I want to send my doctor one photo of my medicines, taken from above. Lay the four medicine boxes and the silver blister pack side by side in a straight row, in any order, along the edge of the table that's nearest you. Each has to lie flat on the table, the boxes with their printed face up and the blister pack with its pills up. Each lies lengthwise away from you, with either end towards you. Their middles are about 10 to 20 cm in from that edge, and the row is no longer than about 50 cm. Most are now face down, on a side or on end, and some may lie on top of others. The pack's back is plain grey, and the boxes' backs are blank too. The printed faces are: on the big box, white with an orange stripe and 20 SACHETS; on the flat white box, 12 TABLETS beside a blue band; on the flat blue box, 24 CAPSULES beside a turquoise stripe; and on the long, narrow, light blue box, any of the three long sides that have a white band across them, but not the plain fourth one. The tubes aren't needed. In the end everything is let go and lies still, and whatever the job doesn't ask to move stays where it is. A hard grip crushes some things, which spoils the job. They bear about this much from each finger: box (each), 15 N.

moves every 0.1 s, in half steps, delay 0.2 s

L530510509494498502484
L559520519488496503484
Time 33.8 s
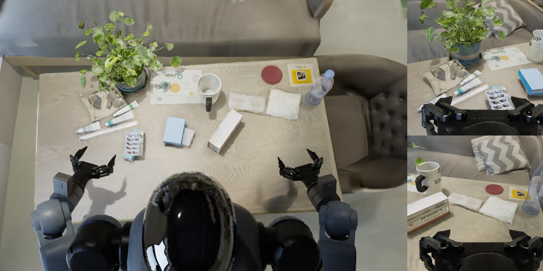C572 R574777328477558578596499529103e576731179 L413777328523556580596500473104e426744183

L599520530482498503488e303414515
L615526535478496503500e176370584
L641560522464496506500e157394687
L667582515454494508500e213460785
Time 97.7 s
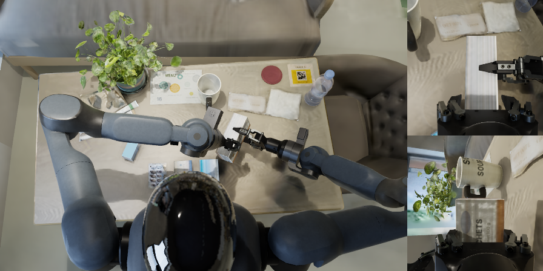C572 R525787348414529542529596493071e631698271 L524787336540590519586471458077e405704326

L498502504
hold
R506504492499496488500 L486472495
R513512483495492476500 L472442489
R519510479493490468500 L439442487502500502495
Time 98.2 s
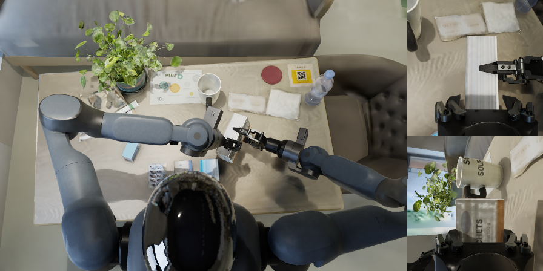C572 R526789347414533540533594493071e632697270 L523785336539590519586471459077e402703324

R521512475492488462500 L405462486502498506495e416488450
R521512473492486460500 L384496489502498510492e407506434
R519512473492486458500 L384520489502498510492
R521512471492486458500 L378532491501496512492
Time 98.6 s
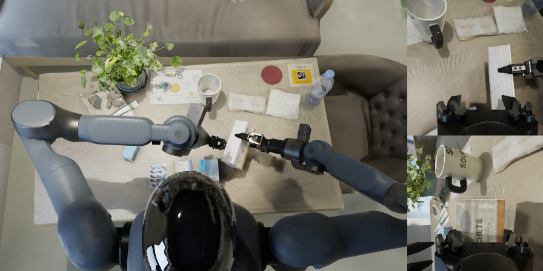C572 R531793341425558530558581490071e633693265 L505777335535591521588475460072e389699316

R519510471492486460500 L378532491499498512492
R521514471492486458500 L378532491499498512492
R517514471492484458500 L378530495501496512492e432500403
R517514471492484460500 L380532491499496512495e440498399
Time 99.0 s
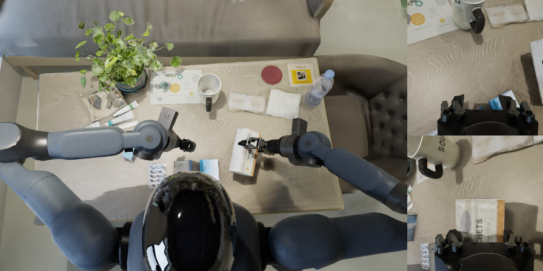C572 R538798335446582519582556492071e633691265 L478784335526594523591484462061e372698298

R519516471492484458500e488516548 L380532493500496510500
R521516469490484458500e483520559 L378532495499496512500
R517518467490486460500 L376534492499496512500
R521520471492486460500 L384530497502496510500
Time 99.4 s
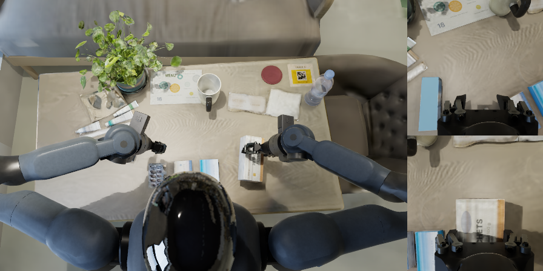C572 R543802329474596508596527498071e630693275 L452790334517595524593492464056e361696278

R519518473492486462500 L390530495500494510500
R513526483493492476500 L430532499498496508500
R504534492496496490500 L458536504
R510534498 L484522503
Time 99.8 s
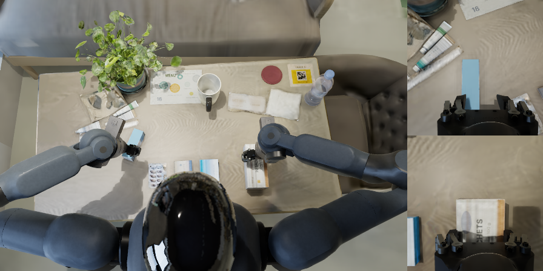C572 R546806323498600501600502506071e625696288 L432796334510596525594499466056e357693264

R506526498 L492510498
R504518500 L500500500
R504514498
R504508498500500500518 Le502490506
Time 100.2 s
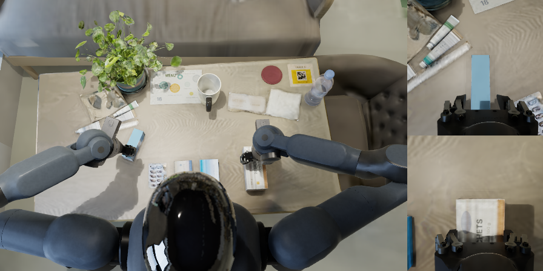C572 R547812323499600500600501506071e623698291 L430799334509596525594499466056e356693263

R504504498500500498518 Le502490506
R506504498500500498513
R504504496
R502502496
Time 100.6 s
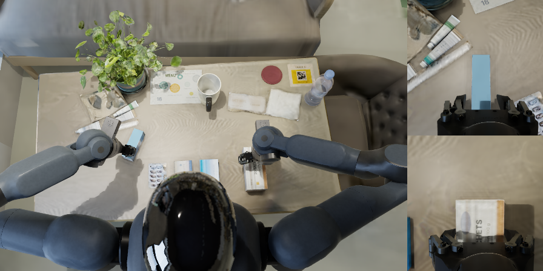C572 R547812324500600501600500506088e623699292 L429799334509596525594499466056e356692263

R504502496
hold
hold
hold
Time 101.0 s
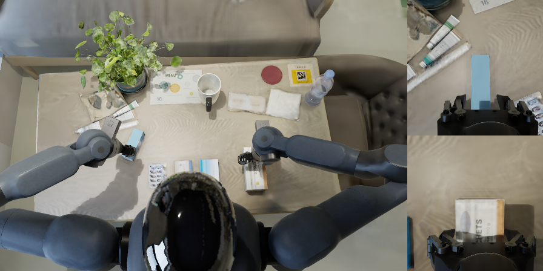C572 R548813323500600501600500506088e623699292 L429799334510596525594499466056e357692264

hold
hold
R500474500 L504530508502500500495
R500446500 L505560514502500500495
R496422508502500502495 L502564508498500502492
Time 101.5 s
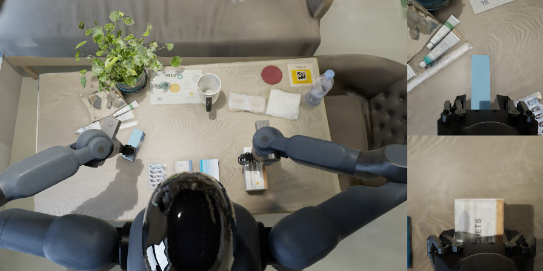C572 R548811322500600499600500506088e624697291 L430801336510596526594499466055e357693266

R496414508502500502495 L498552510498500502492
R496426510502500500492 L500536508500500502493
R496442508504498500492 L496526504
R498470506502498500492 L498512502500500500492
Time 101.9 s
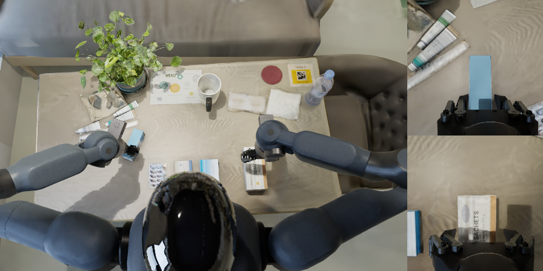C572 R548796322500600499600500506083e626693288 L431812337509596525594500466045e359695272

R498490504502500500492 L498504500500500500492e502494506
R498498504502500500492 L498502500500500500492e502492506
R498498504500500500492 L500500500500500500492
R498498502500500502492 L498500500500500500495
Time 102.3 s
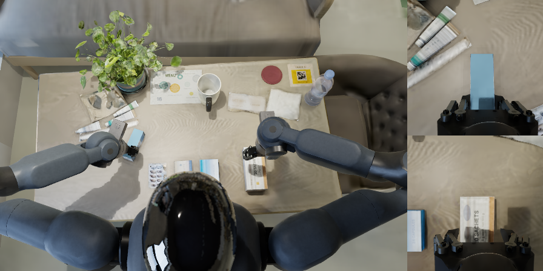C572 R548792323500600501600500507072e626691287 L431813338509596525594500466039e359695274

R500498504500500500492 L498500500500500500495
R500498504500502500492 L498500500500500500506
R498498504500500500493
hold
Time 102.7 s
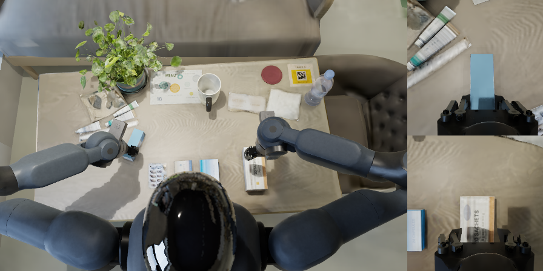C572 R548792323500600500600500506062e626691287 L431813338510596525594499466039e359695274

hold
hold
hold
hold
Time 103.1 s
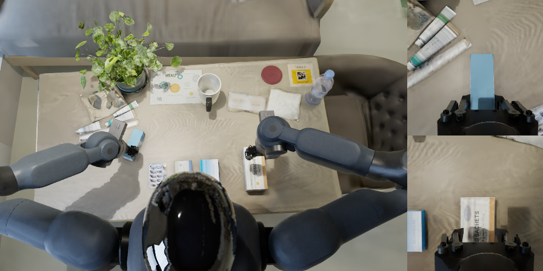C572 R548792323500600500600500507058e626691287 L431813338510596525594499466039e359694273

L500488500
L500476500
L504460502
L506452502
Re498480504 L506454502
Re498478504 L506462502
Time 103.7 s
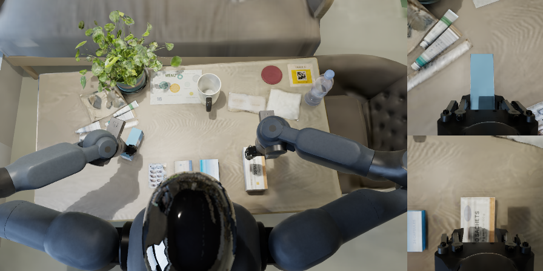C572 R548792323500600500600500507058e626691287 L430807337509596525594500467039e358693271

L504480502e500488500
L504492502e502490506
L504498498
L506498500
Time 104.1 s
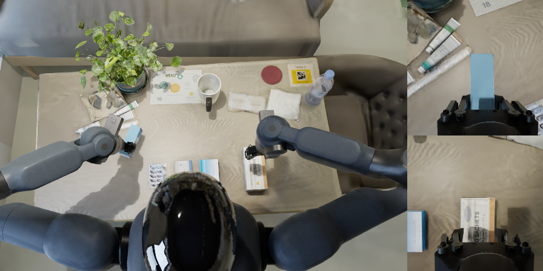C572 R548792323500600500600500507058e626689288 L430802338509596525594500467039e358691269

L506498498
L506498500
L504500500
hold
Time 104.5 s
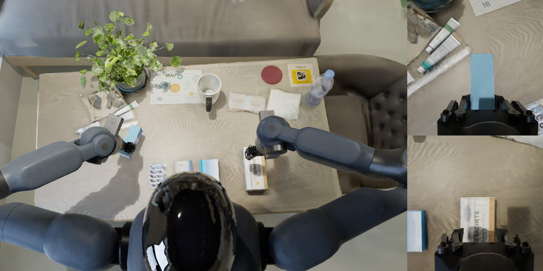C572 R548792323500600500600500507058e626689288 L431802337509596525594500466039e358691270

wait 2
R478494507504504510500 L530496499498500490500
R457488514505508520500 L558492497497498480500
R439482521507508528500 L582488498495496470500
R427478525507510532500 L596486496494496462500
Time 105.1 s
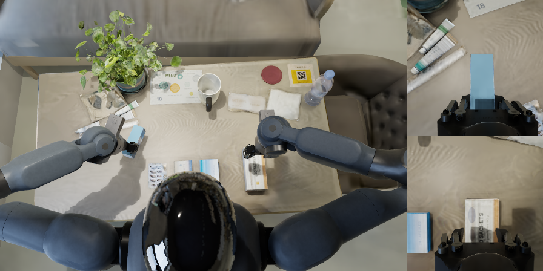C572 R543791325493600502600507504058e626689287 L437801337517596524594492467039e358691271

R423476527506512534500 L600486498494496462500
R423476527508512534500 L598488498494496462500
R425478529508512534500 L602486497494496462500
R423478525506510534500 L598488496494496462500
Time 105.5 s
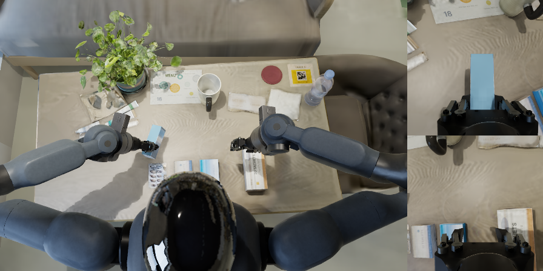C572 R526785331468594510595533497058e627690284 L460798336544588521588463470039e359693274

R429480525507510532500e502532492 L602488495494498460500
R433482525507510530500e500536494 L598490496492496462500
R447488516503510524500 L592490496494496464500
R461490512503506518500 L588490498494496466500e517550523
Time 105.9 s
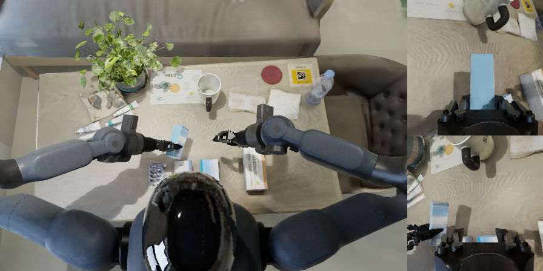C572 R509780337446582518583555493058e627694284 L482794335567572518574437475039e362697280

R480494505502502508500 L566494497493496474500e513548515
R498502500 L552496500497496480500
L524500501498498490500
L506502498
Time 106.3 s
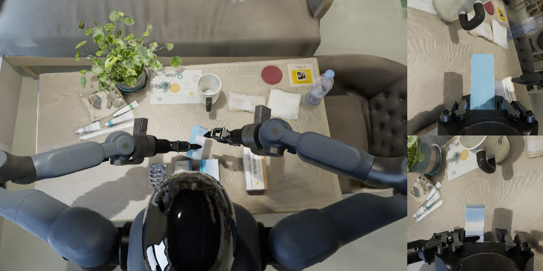C572 R504779338441578520578562491058e627696284 L497792335580557518560423479039e365704285

hold
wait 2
R482526507500500500495
R461552512500500498495
R460554508498500498494
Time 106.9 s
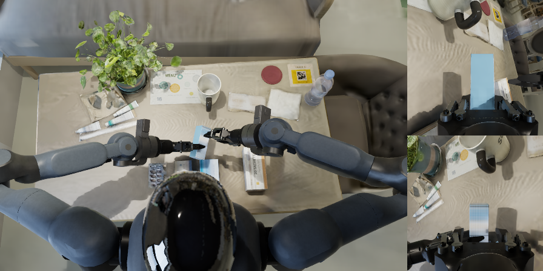C572 R503781340441578521578562492056e626698286 L498792334581556518559422479039e366706286

R470544507498500500494
R480530507500500500494e485530517
R486524503500500500495e490526510
R492510502500500500494
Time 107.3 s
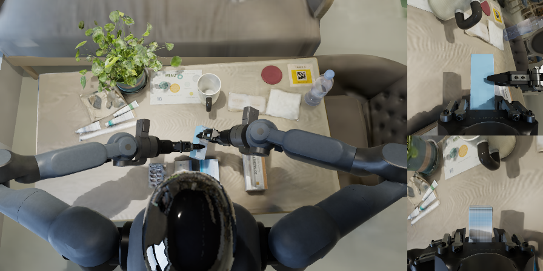C572 R497790341442579520579561492048e621703294 L498792335581556518559422479039e366706286

R498502502500500500494
R500500502500500500494
R498500502500500500494
R500500502500500500494
